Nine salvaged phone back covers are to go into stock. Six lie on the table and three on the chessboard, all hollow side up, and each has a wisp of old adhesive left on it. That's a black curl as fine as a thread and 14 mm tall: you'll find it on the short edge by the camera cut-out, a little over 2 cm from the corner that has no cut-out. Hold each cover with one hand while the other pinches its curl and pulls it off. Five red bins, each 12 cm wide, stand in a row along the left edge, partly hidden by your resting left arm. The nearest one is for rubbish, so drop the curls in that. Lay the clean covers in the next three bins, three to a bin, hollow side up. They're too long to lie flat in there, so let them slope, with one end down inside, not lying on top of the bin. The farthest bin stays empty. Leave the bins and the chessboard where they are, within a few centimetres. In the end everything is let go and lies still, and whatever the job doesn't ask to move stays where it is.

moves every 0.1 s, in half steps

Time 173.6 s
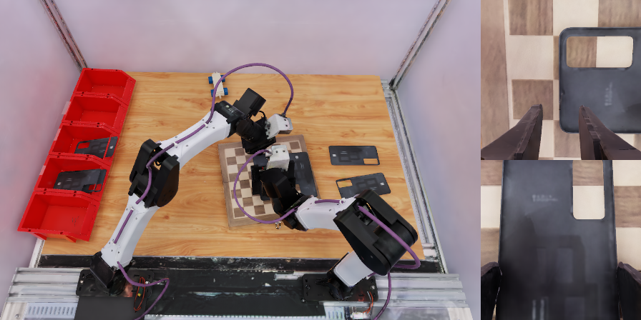C561 R525738371489548587599500513076 L519733389559580509514501401023

R533574453470496479500 L497496503
R531574452470496479500 L497496503
R531574452470496479500 L497496503
R531574452470496479500 L497496503
R533574453471496478500 L499496501
R531574452471496478500 L499496501
R533574453471496478500 L499496501
R533574453470496479500 L499496501
R531574452470496479500 L500496503
R531574452470496479500 L499496501
R531574452470496479500 L497496503
R531574452471496478500 L499496501
R531574452471496478500
R533574453471496478500 L500504503
R533574453470496479500 L500510503499498501500
R531574452470496479500 L498516504
R531574452470496479500 L498522504
R531574452470496479500 L501528504497498503500
R533574453470496479500 L501528504
R531574452471496478500 L501530504
R533574453471496478500 L501532504
R531574452470496479500 L500532506
R533574453470496479500 L500532506
R531574452470496479500 L501532504
R531574452471496478500 L501532504
R531574452470496479500 L501532504
R531574452470496479500 L498532504
R533574453470496479500 L500528503
R531574452471496478500 L499518501
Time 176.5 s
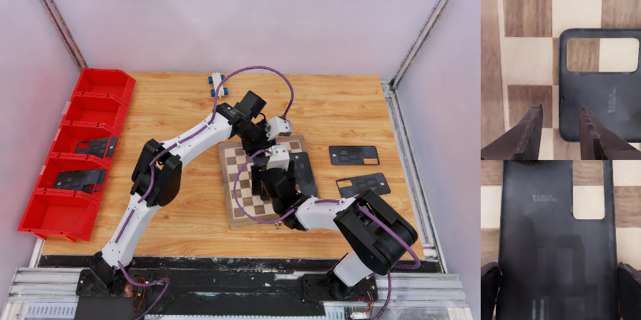C561 R525738371489548587599500513076 L519737389559581508514499401023

R531574452471496478500 L500506500
R531574452470496479500
R533574453470496479500
R533574453470496479500
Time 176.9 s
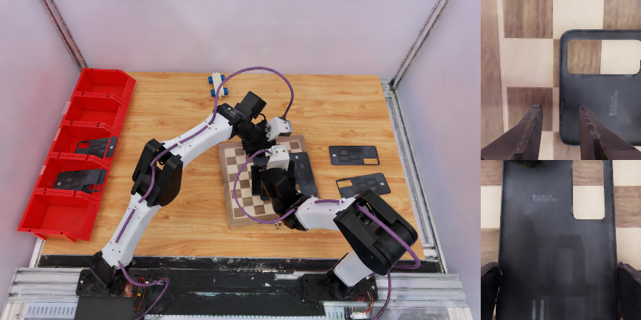C561 R525738371489548587599500513076 L519737390559581508514499401023

R531574452471496478500 L497498500499500501477
R531574452470496479500 L497498500499500501477
R531574452470496479500 L499498499499500501485
R533574453470496479500
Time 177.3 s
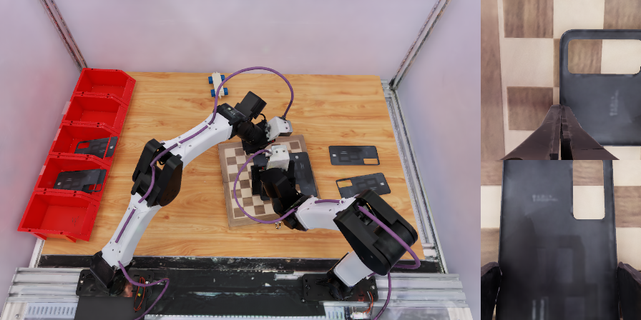C561 R525738371489548587599500513076 L519737390558581508514499401000

R533574453471496478500
R531574452471496478500
R531574452470496479500 L501494501500502500500
R531574452470496479500 L503488503503502497500
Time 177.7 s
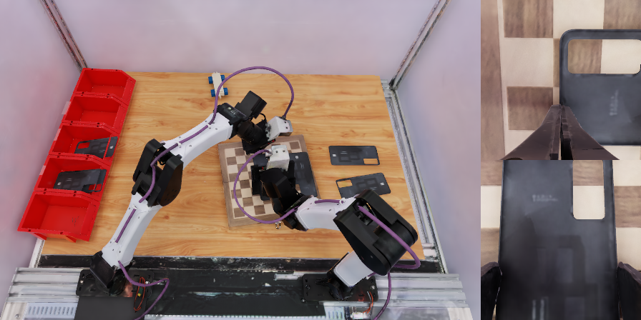C561 R525738371489548587599500513076 L519737390558581507514499401001

R531574452470496479500 L504480504
R531574452470496479500 L506472503506502495500
R533574453471496478500 L507460507507500493500
R533574453471496478500 L507450513510500490500
R533574453471496478500 L507440516512500489500
R531574452470496479500 L508430517513500488500
R531574452470496479500 L508432517513500488500
R531574452470496479500 L508432517513500488500
R533574453470496479500 L509432516513500488500
R531574452471496478500 L509432516513500488500
R533574450471496478500 L508432517513500488500
R534574452470496479500 L509434516512500489500
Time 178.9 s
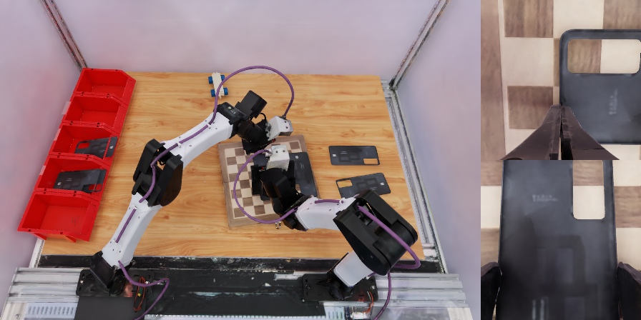C561 R525738371489548587599500513076 L519736390558581507514499401001

R534574452470496479500 L509436516512500489500
R531574452470496479500 L508442514512500489500
R533574450470496479500 L501480504
R531574452470496479500 L499530493496502504500
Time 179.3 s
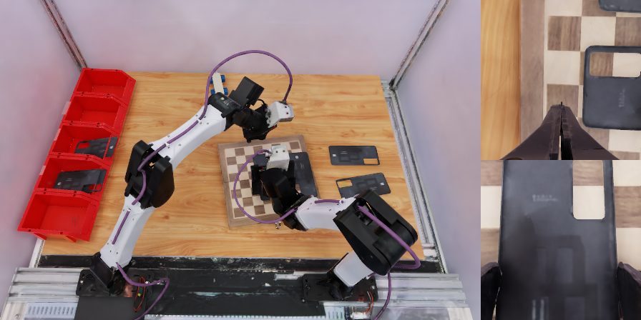C561 R525738371489548587599500513076 L521720393565574516516508402001

R531574452470496479500 L498564489490502510500
R534574452471496478500 L496568487488502511500
R534574452471496478500 L496566487488502511500
R533574450471496478500 L496558487490502510500
